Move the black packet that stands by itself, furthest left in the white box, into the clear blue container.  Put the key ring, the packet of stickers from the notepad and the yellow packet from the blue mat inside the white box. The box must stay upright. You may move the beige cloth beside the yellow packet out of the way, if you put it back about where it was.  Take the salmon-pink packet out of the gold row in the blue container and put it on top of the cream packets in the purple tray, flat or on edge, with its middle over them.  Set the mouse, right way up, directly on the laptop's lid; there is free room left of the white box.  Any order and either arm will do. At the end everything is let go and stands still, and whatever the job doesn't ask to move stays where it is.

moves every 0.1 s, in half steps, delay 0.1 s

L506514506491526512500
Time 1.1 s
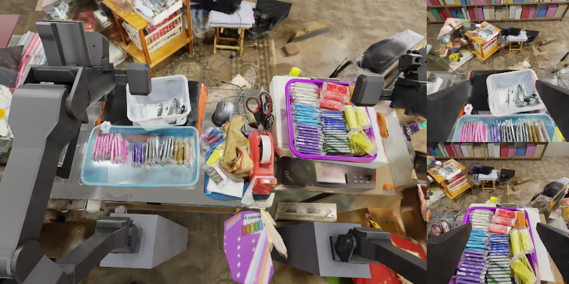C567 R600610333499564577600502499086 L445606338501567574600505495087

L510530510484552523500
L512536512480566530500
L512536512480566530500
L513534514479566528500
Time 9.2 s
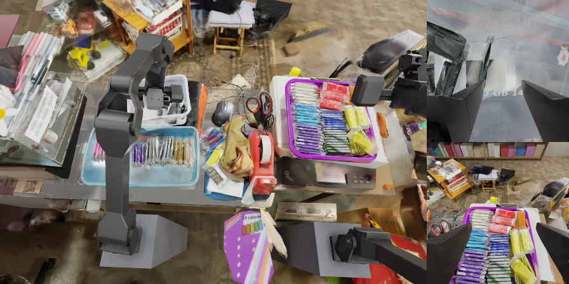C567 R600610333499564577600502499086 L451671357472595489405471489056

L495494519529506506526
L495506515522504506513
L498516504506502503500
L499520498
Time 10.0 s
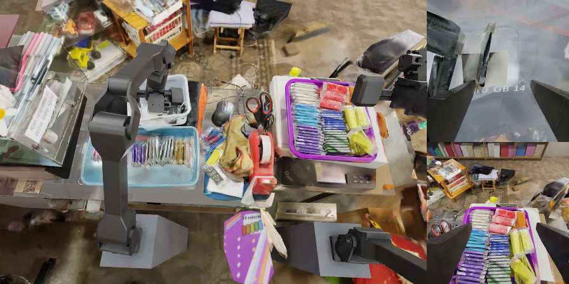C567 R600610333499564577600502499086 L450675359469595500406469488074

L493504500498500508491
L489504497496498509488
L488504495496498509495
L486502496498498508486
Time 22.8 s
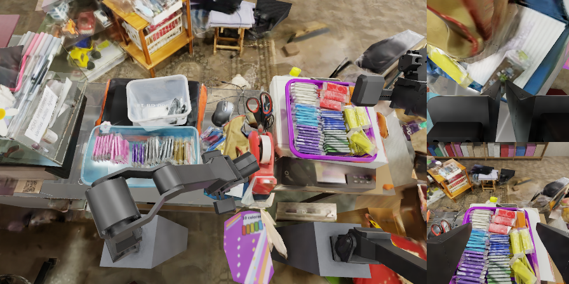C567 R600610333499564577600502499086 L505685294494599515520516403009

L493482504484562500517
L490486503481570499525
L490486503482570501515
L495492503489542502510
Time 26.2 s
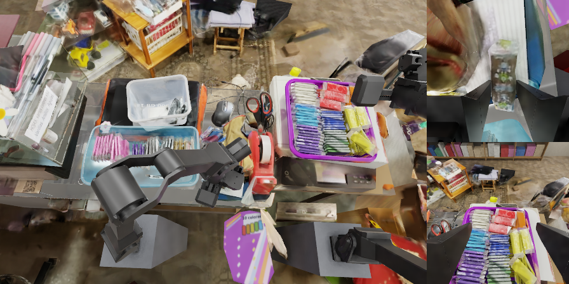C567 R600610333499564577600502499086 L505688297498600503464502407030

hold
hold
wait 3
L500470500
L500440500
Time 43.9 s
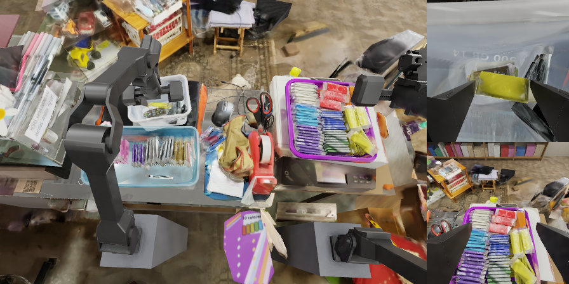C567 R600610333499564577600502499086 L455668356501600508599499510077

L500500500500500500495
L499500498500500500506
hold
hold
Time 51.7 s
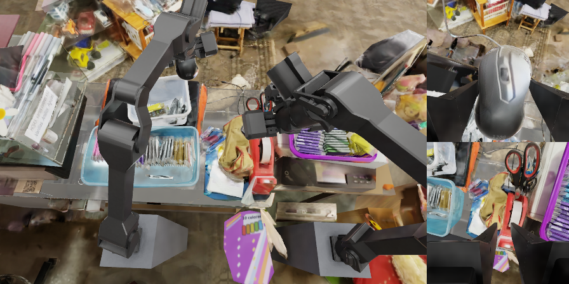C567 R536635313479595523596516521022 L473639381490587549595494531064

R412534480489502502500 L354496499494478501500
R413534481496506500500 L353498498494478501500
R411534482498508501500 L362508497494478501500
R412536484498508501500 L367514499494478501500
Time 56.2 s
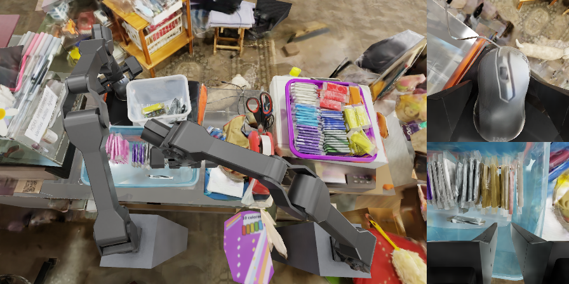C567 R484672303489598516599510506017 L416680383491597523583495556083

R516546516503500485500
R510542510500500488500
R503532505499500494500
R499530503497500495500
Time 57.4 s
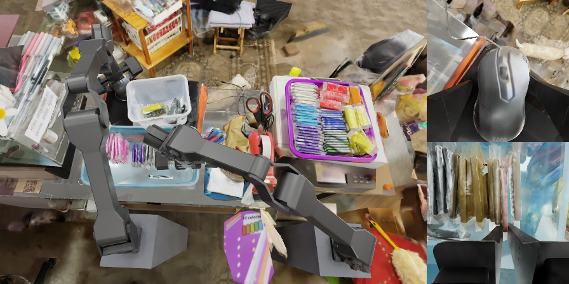C567 R486683305499599516600500505003 L416680383491597523583495556083

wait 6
R502472499503500505497 L500462500503500501500
R502444499505500509497 L501422497507500500500
R503424498506500510497 L511394487506496503492
R507416500507500512497 L518390476504492507492
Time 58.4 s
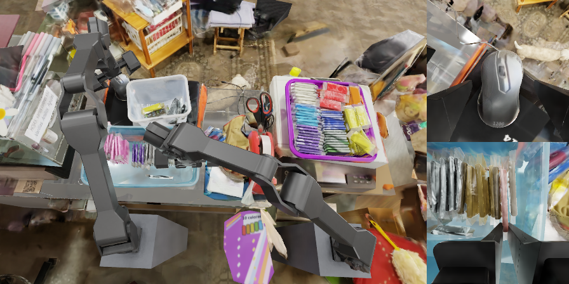C567 R486674305494598518600505505003 L416668382490596526583493556078

R522410501509500511497 L529398458500490507484
R531402501509500511497 L529402446498488508491
R563414509504502507497 L529428418494472494485
R595430516502504503497 L527450392493456481500
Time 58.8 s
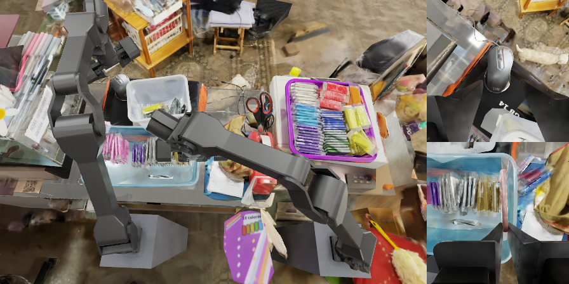C567 R495654306487596523599512505003 L423647369486597521573496568053

R623446525 L527474368492444470486
R633450529501504502497 L527482359491442468500
R636456534499504503497 L523490357491440468486
R634460540498506501497 L519490357491440468500
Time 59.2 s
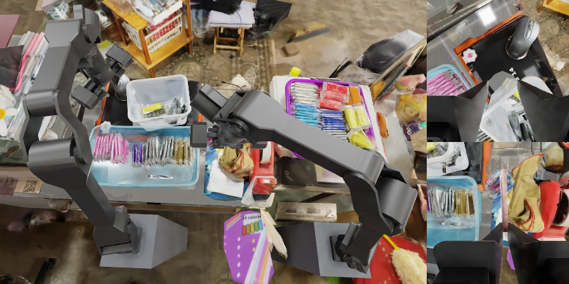C567 R521643313486596523599514502003 L428643341499599512538489592036

R631470551498504497497 L499496359501440474493
R629476559499504494497 L484500361510440481505
R626484570498504492497 L467508364514440487500
R624488578498504492497 L458510365515438489500
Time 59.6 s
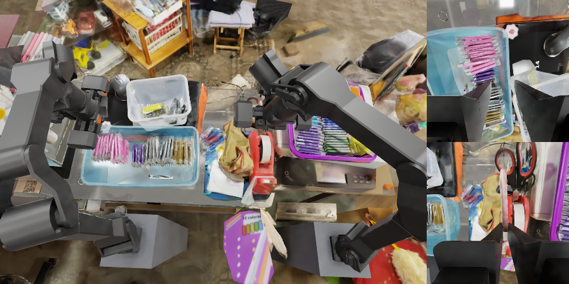C567 R544639324490597522599511499003 L425643317505598518501482598036

R623490584499504491497 L452512366517436490500
R622494586499504491497 L450514367517436490500
R615498581498504492497 L445522389519438493500
R607502577498504492497 L437530412521438497500
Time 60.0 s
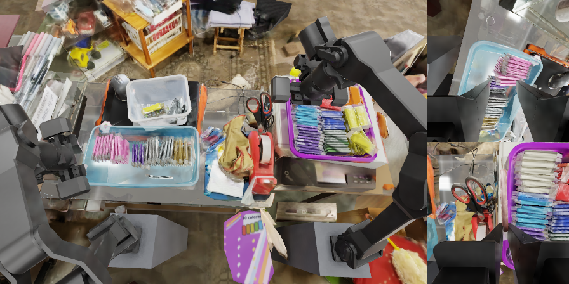C567 R571638343496598521600505496003 L414647290499594533452470583035

R576524555494502494497 L426542448529434502500
R545546534492500498497 L416550475532432507500
R528560521490500499497 L411556490533432509500
R525562520491500501497 L410556492535432508500
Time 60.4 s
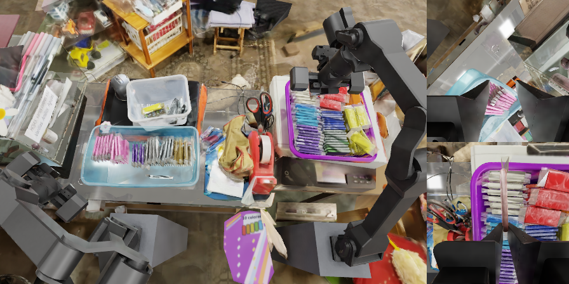C567 R580647349498599516600503495003 L398657284476585547424453545035

R514536513 L445534497522460506500
R505512504 L483512498506488503500
hold
hold
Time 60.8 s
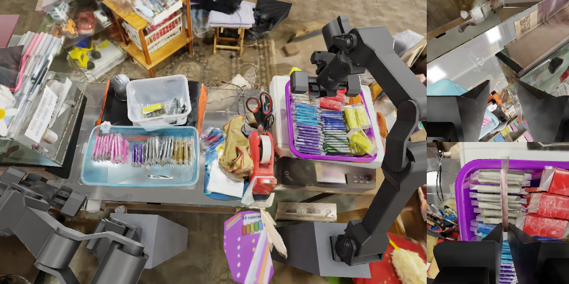C567 R582650350498599514600503496003 L394660284469581549420450532035

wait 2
R501502502
R501508502
R500508500
R499510498
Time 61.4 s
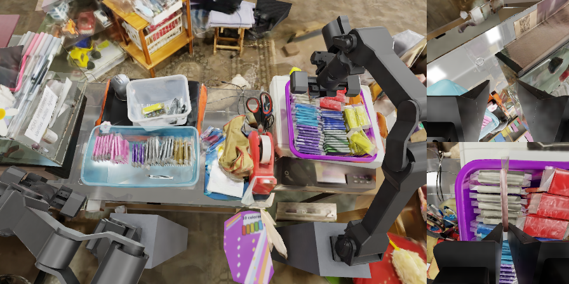C567 R582651350498599514600503495003 L394660284469581549420450532035

R500508500
R500508500
R500508500
R500510500
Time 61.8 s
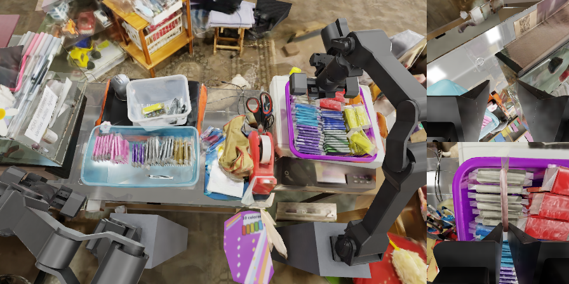C567 R582652350498599514600503495003 L394660284469581549420449532035

R500500500
R500500500
hold
hold
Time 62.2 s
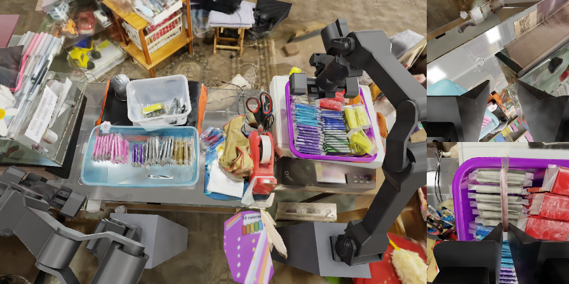C567 R582652350498599514600503495003 L394660284469581549420449532035

R500502500500500500514
R500502500500500500513
R500502500500500500511
hold
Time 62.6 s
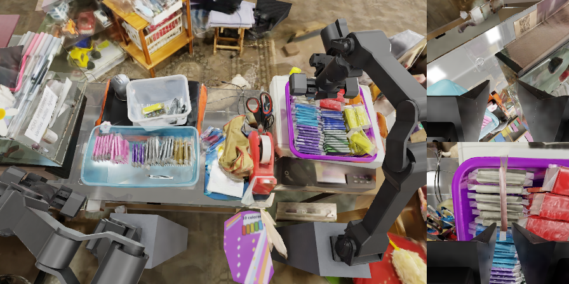C567 R582653350498599514600503495015 L394660284469581549420449532035

hold
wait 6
R500484496 L497530511506500499500
R499468491 L495560519511502498500
R500448484 L495578524512504497500
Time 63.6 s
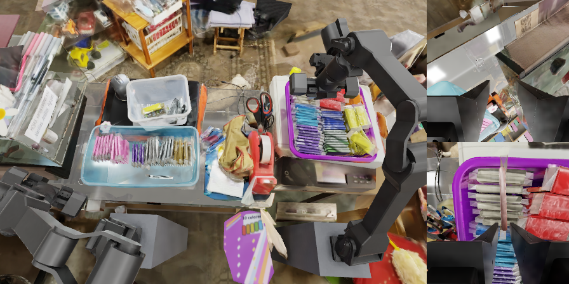C567 R582649349498599514600503496015 L393668287470579553420449531035

R500440477 L495576524513506499500
R499430470 L497568527512504500500
R499426466 L499562531509502499500
R499454478 L501554530507502500500
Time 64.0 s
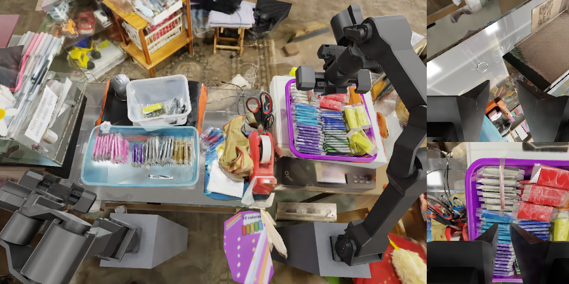C567 R581636345497599514600503496015 L392680291471575559421447529035

R499484491 L503550529
L503540521
L502530515
L500518504
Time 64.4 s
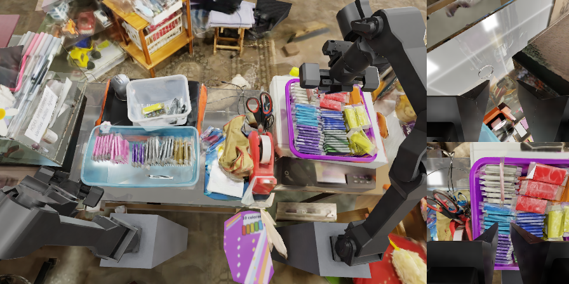C567 R581634343497599515600503496015 L392688296471574561421446528035

L501506502
hold
hold
hold
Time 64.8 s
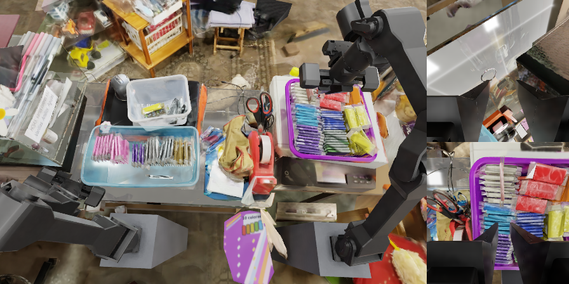C567 R581634343497599514600503496015 L392689296471574560421446529035

hold
L500502500
L497506499
L497508499
L498508501
L498508501
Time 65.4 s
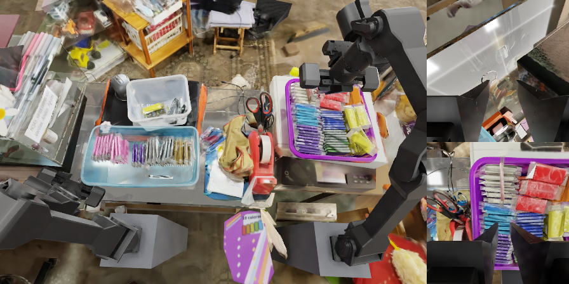C567 R581634343497599514600503496015 L392690296471574561421446528035

L500500500
L500500500
hold
hold
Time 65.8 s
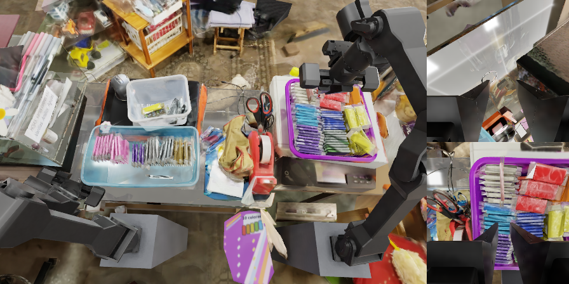C567 R581634343497599514600503496015 L392690296471574561421446528035

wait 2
L495502487497494495500
L490504476494488490500
L488504468492486486500
L487504466492486486500
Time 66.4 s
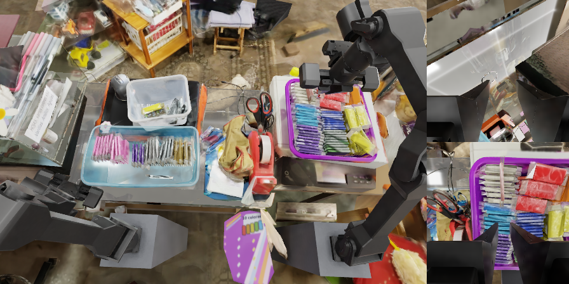C567 R581634343497599514600503496015 L390690293472577557417451525035

L489506465490486487500
L490506467490486487500
L491504473491488489500
L493504476494490490500
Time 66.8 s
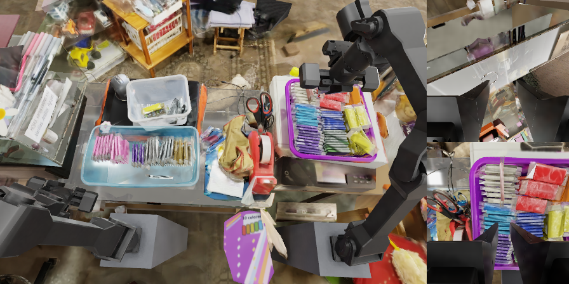C567 R581634343497599514600503496015 L387690287474583550410460520035

L496498486497494495500
L500492493
L509488499487502486500
L513486502473502474500
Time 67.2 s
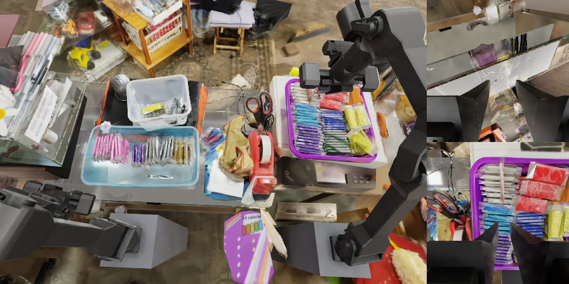C567 R581634343497599514600503496015 L387689286476585547409464520035

L520490502460504459500
L525496499450504450500
L516498500469502467500
L504500500490500490500
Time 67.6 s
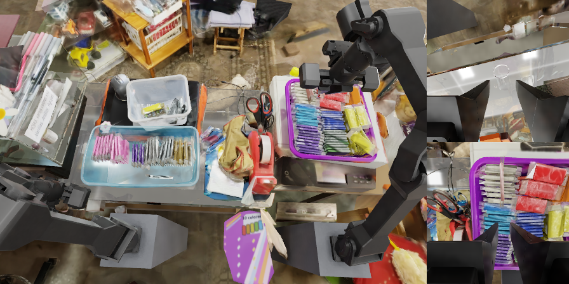C567 R581634343497599514600503496015 L390688287504598520404498527035

hold
hold
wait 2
L496508498498500501500
L493516492494502501500
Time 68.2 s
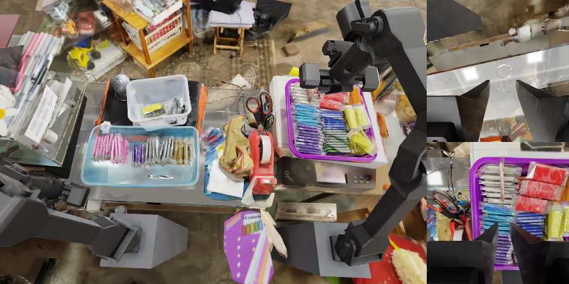C567 R581634343497599514600503496015 L390689286504598520404498527035

L494518494
L495518496
L497510499
hold
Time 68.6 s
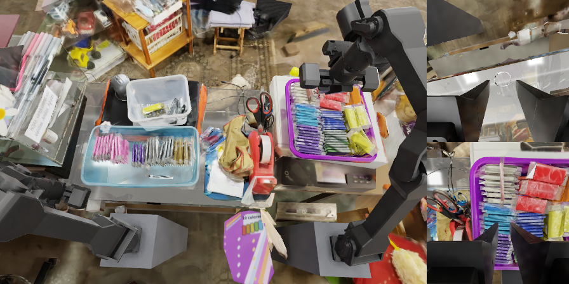C567 R581634343497599514600503496015 L389692286503598518404498528035

hold
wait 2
L500504500
L500508500
L500508500
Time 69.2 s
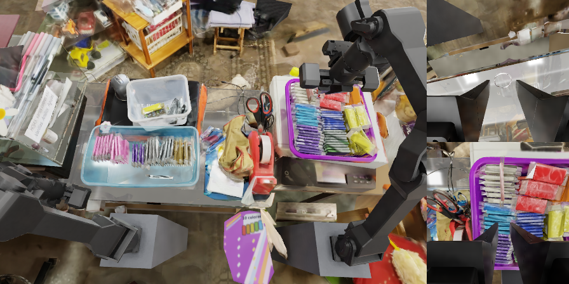C567 R581634343497599514600503496015 L389692286503598518404498528035

L500508500
L500500500
L500500500
L498500501
L500498500
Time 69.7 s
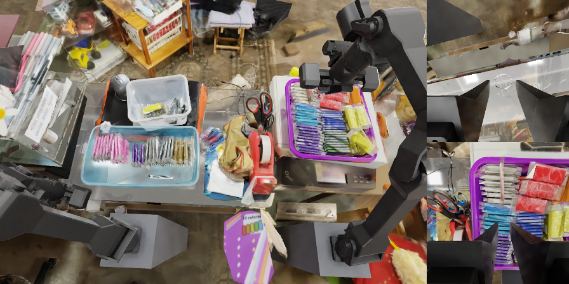C567 R581634343497599514600503496015 L389692286503598518404498527035

L500496500
hold
hold
L498500501501500502493
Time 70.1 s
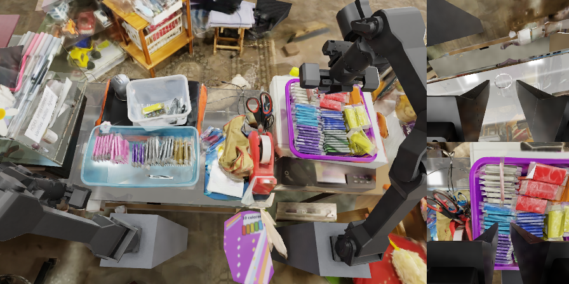C567 R581634343497599514600503496015 L389692286504598518404498527035

L500504500501500502493
L500504500500500500487
L499502498500500500490
L499502498500500500495
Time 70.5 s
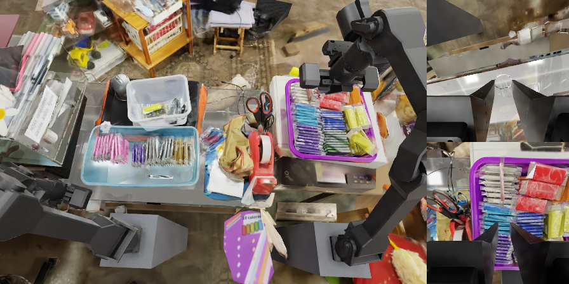C567 R581634343497599514600503496015 L390692286503598518404498528020

hold
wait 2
L501478497504502500506
L501456495512502500500
L503432494515502505500
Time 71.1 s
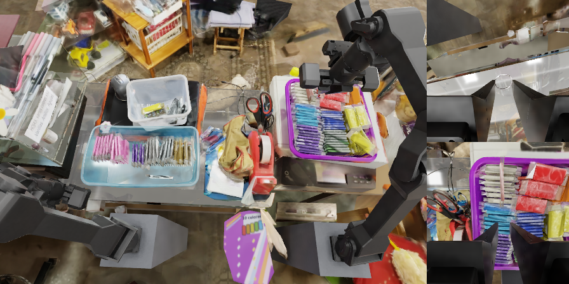C567 R581634343497599514600503496015 L389688285503598522404497528020

L509424492516504507500
L513404490515504514500
L517392490516504519500
L529388495512506521500
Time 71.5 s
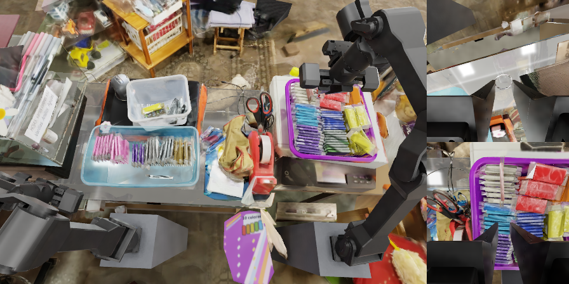C567 R581634343497599514600503496015 L392670283495595532406485530020

L536392498512508521500
L564406511497532515500
L589418522484556512500
L606432540476568510500
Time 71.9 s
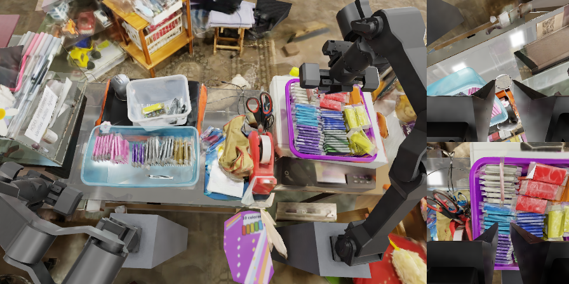C567 R581634343497599514600503496015 L408649285494595531420477555020

L609440548476566510500
L603456570484552509500
L597468580492540507500
L593482596496534505500
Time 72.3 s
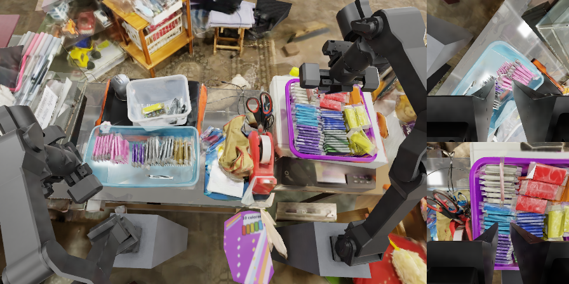C567 R581634343497599514600503496015 L426642297497597523443479579020

L589488605496534505500
L588494608495532503500
L587492609498532504500
L585496610498534504500
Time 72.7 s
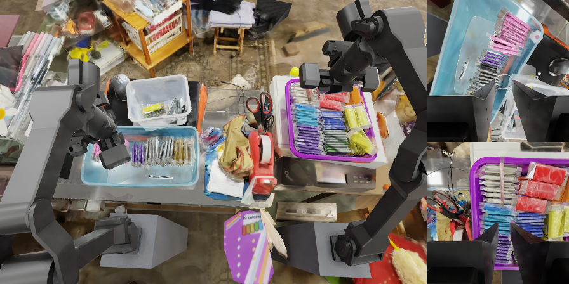C567 R581634343497599514600503496015 L446640320501598520466481592020

L582498609496534505500
L565510608494528501500
L549520608493522500500
L526536605493516500500
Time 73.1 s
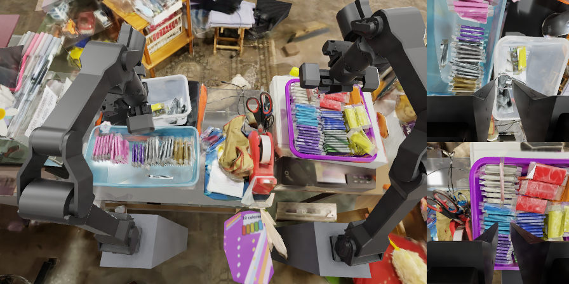C567 R581634343497599514600503496015 L457642339503599516482485597020

L515544602491514501500
L508562574493508500500
L505572548495504499500
L502580524
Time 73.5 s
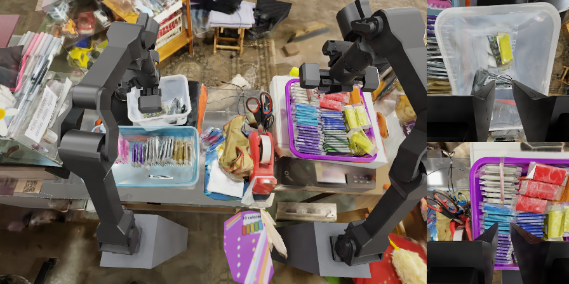C567 R581634343497599514600503496015 L459656355504599510489490599020

L502582511
L501570502
L501554502
L498528501
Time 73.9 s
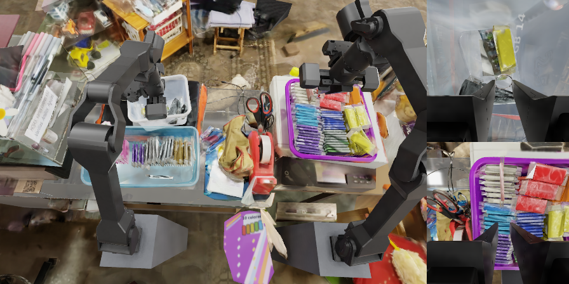C567 R581634343497599514600503496015 L459668356504599510489491599020

L498508501
hold
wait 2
L500498500502500499514
L500500500500500500513
